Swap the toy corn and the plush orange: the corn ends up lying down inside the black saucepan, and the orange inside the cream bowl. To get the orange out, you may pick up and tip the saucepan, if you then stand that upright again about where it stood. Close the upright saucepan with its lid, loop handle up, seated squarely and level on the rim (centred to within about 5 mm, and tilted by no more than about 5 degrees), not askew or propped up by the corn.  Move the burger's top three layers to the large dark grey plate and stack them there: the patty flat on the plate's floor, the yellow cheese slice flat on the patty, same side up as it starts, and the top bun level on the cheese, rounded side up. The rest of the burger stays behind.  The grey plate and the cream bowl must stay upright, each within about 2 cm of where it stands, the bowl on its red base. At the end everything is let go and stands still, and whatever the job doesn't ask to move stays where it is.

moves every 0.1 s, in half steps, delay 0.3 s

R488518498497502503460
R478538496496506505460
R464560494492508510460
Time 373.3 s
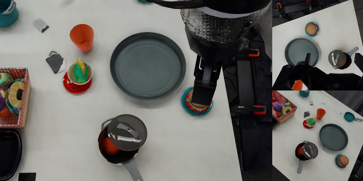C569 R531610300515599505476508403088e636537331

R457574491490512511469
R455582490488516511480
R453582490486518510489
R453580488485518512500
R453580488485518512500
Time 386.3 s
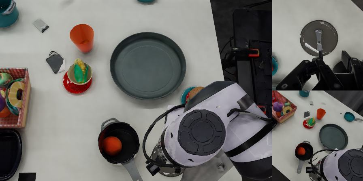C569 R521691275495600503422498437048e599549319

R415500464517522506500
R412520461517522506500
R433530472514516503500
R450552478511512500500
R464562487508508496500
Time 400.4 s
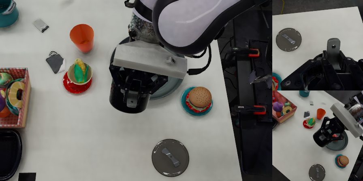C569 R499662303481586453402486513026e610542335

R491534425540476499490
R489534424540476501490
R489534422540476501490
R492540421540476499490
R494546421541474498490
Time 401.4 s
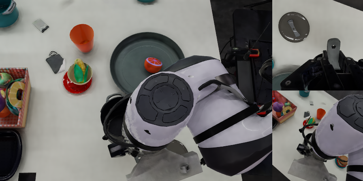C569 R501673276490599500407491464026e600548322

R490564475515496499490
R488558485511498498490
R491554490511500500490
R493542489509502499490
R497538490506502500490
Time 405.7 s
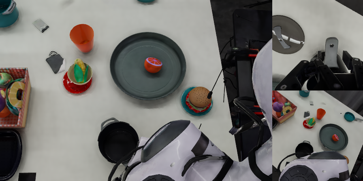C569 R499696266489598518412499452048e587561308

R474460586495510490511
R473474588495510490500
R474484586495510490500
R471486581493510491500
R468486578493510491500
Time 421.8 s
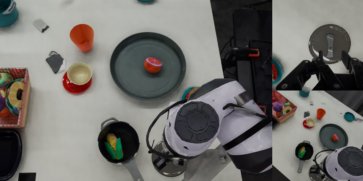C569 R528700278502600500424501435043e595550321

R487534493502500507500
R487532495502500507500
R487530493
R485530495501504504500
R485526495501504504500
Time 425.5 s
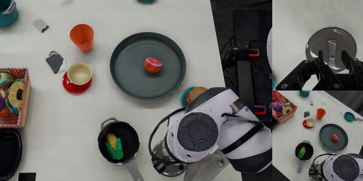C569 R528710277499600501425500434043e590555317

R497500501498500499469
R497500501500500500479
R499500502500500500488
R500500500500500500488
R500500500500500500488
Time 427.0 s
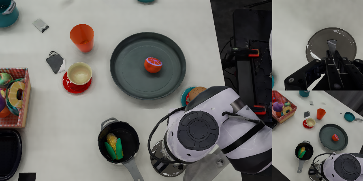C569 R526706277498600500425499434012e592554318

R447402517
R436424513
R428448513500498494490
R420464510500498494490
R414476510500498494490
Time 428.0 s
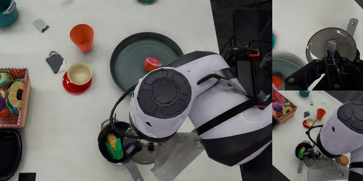C569 R506676283497600500426498433012e600547325

R442542501500500494490
R449546501500500494490
R457540502500500494490
R468540501
R477538500
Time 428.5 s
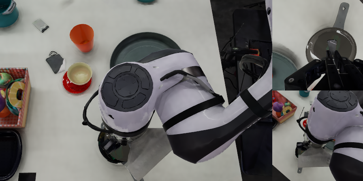C569 R495678285497600500425498433012e592552324

R484536498
R484534498
R484532498
R482532498
R482534498
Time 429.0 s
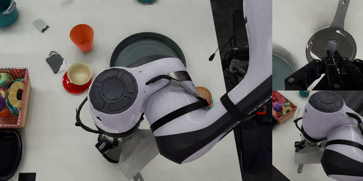C569 R492683285499600500425499434012e587555324

R480530497
R479526499
R479520499
R479516499
R480514497
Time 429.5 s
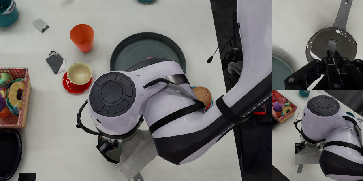C569 R493686285500600500425500434012e586557323

R482514498
R484514498
R488512498
R492508497
R497502497
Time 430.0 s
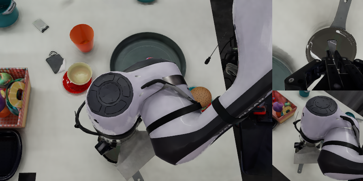C569 R491687285500600500425500434012e585557323

R501498496
R503494499
R504496501
R505496504
R505496504
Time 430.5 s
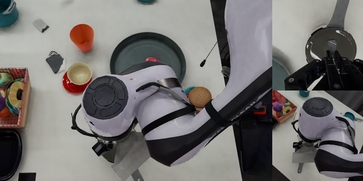C569 R490689285500600500426500433012e583559322

R506496502
R506496502
R506496502
R506496502
R506496502
R506496502
R506498502
R506498502
R506500502
R504500501
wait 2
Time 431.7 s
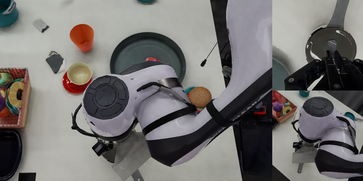C569 R490689285500600500426500433012e583559322

hold
hold
R500500500500500500520
R500500500500500500520
R500500500500500500520
R500500500500500500512
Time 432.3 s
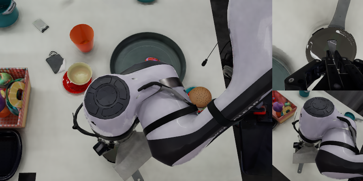C569 R490689285500600500426500433012e584559322

hold
hold
hold
hold
hold
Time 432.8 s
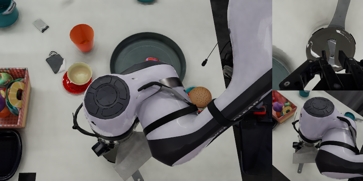C569 R490689285500600500426500433032e584558323

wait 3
R502472505500496500500
R504446512500494500500
R513438534500480500500
R526440558501468498500
R536458578501458498540
R543474587499452497540
R545488588499450497540
R545494584499448497538
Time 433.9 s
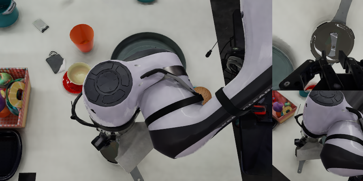C569 R491681290498600501432499427033e588555325

R542500579498448499528
R539502575496448501519
R537504577495448502510
R535504576495448502500
R534504578497448503500
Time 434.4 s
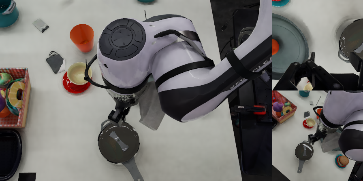C569 R498679307501600502456502410077e594549331

R533502575497448503500
R531504575497450503500
R531504575497450503500
R531508575495450502500
R529512574494448504500
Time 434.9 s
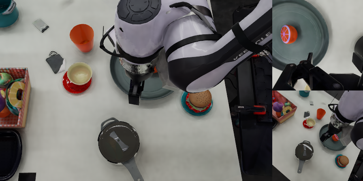C569 R505681324502600502485502401082e599546336

R527518573496450505500
R525524573496450505500
R522534569497454503500
R520542564497456503500
R508532543498468506500
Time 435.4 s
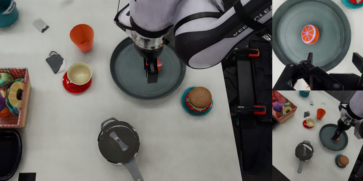C569 R511684339502600501515500401082e602545340

R502544530498476506500
R495550521499480504500
R491554518499482504500
R488546517499486504500
R486544514499490504500
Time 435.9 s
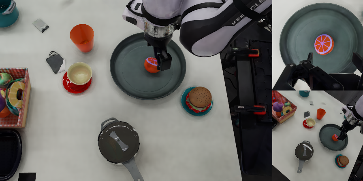C569 R517689349501600500535500406082e602545343

R485538512501492503500
R484536509501494503500
R482534509501494503500
R480532508501494504500
R480532508501494504500
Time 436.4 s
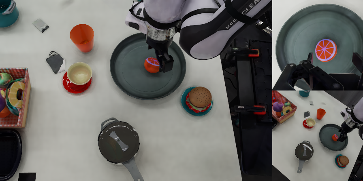C569 R518695350501600499539499408082e598547345

R480530510501494504500
R481528510501494503500
R481522510503494503500
R480516510503494503500
R478512509503496503500
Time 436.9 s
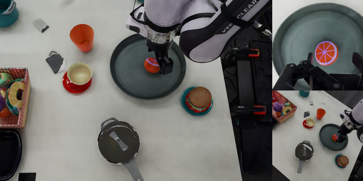C569 R518700350501600499539498408082e595549346

R478510507
R479510505
R477510505
R480510503
R484508503
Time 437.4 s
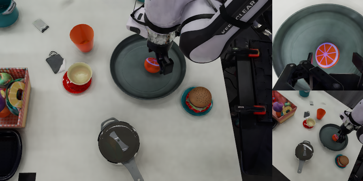C569 R518701351501600499540499408082e594550346

R489506500
R494502498
hold
hold
R503496499
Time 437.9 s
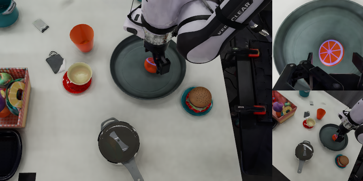C569 R516702352500600500541500409082e592551347

R504496501
R504496501
R504496501
R504496499
R504496499
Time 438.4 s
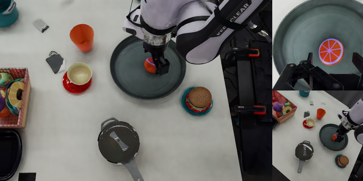C569 R515702352500600500541500409082e592551346

R504496499
R504496499
R504496499
R504496499
R504496499
R504498499
R504498499
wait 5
R500510500
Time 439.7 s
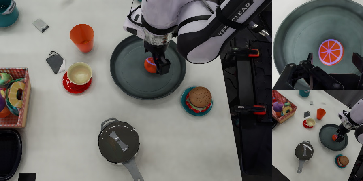C569 R516702352500600500541500409082e592551346

R500520500
R500528500
R496536501
R493544502
R491548501
R489542500
R487532500
R487522502499500502460
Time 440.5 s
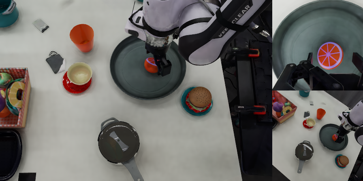C569 R517705352501600500541500409082e591551347

R485516501499500502460
R484514503499500502460
R487514502499500502460
R489512502499500502460
R492510499500498500460
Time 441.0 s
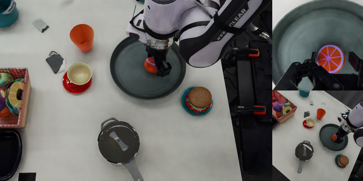C569 R517707351500600500541500409065e589553347

R496508501500498500460
R498508499500498500460
R500508500498500499460
R500508500
R500508500
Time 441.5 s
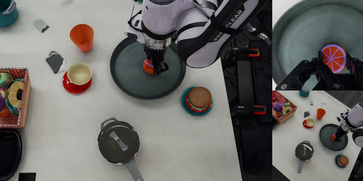C569 R516708352499600500541500409045e588554347

R503508499
R503508499
R500476500
R496442499
R476422496498506499490
R459404490499512497490
R444408485497518497490
R434420477497522497490
R427440472495524496490
R423454471496524494490
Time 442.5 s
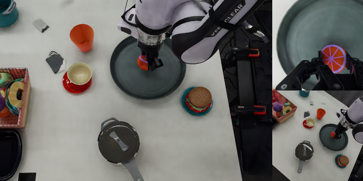C569 R510701352498600501539502408045e590553347

R417468471496524494490
R412478473494526494490
R409486476494526494490
R407490480494526494490
R405492479496526494490
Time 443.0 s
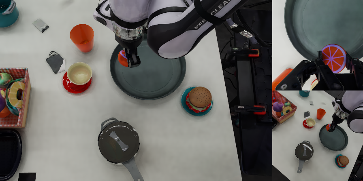C569 R495691349497600502526503404045e589553345

R404492479496526494490
R402496478496526494490
R400498477495526496490
R400508477493526495490
R404514479493526495490
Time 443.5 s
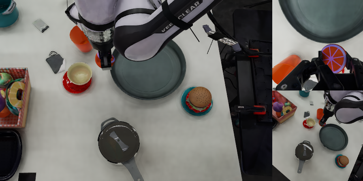C569 R478689347498600502512502401045e580561344

R429512484494520494490
R445526487494516494490
R460534488493512495490
R468536489493510495490
R478524490493508495490
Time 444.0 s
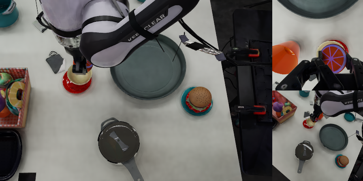C569 R462692344498600503499502400045e570572342

R486520491495506496490
R492514493495504496490
R498512493495504496490
R500510494495504496490
R499508496494504498490
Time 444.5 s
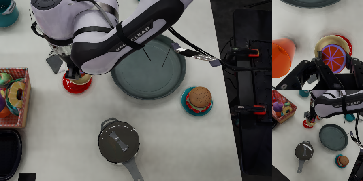C569 R457700343498600502495502400045e565580342

R499508496494504498490
R498506495494504498490
R496506494494504500490
R495500496494504500490
R495496496494504500490
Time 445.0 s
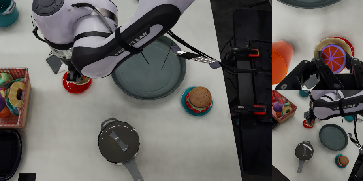C569 R457704343500600503495502400045e564583342

R495490496494504500490
R496488494494504500490
R496488494494502500490
R496488494494502500490
R498490495
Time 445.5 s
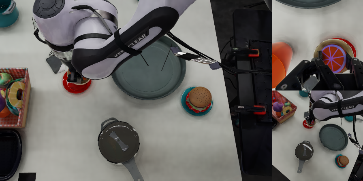C569 R457705343500600502495502400045e563584342

R501492498
R504496499
R506498502
R506498502
R506498502
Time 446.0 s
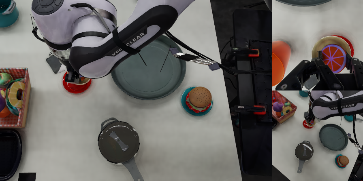C569 R456704342499600500492500400045e563584342

R504498501
hold
hold
hold
hold
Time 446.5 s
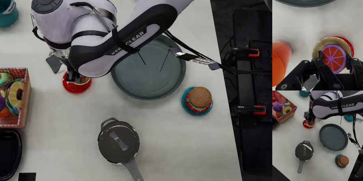C569 R457704343500600500493500400045e563584342

hold
R501498498500502500525
R501498498500502500525
R501498498500502500525
R501498498500502500519
R501498498500500500509
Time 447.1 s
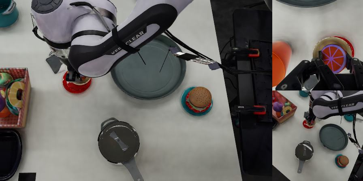C569 R457704343500600500494500400048e563584342

hold
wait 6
R502468501
R502436501
R520414497500502500500
R541404493
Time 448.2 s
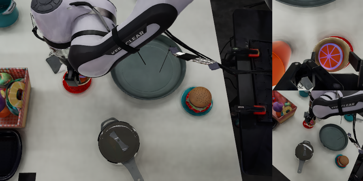C569 R457704342500600500494500400070e564583342

R570422487500506500518
R595444483500506500518
R609468479500508500516
R614480478499508502506
R614488478499510502500
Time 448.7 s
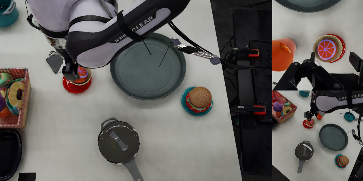C569 R458691342500600500494500400072e567576342

R614492478501510504500
R611494480501510504500
R609494479500510506500
R608494477500510506500
R608494477500510506500
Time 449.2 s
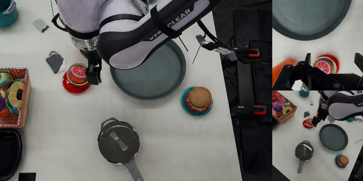C569 R478686338502600500490500400088e579561340

R606494476502508507500
R606492476502508507500
R604492475502508507500
R603492477500510506500
R602492476500510506500
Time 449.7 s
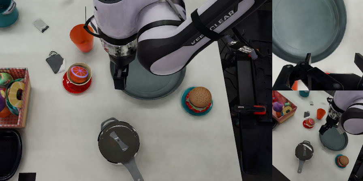C569 R496687334503600500487500401088e590552339

R602492476499510508500
R600492476499510508500
R600492474499508508500
R600492474501508509500
R600494476501508509500
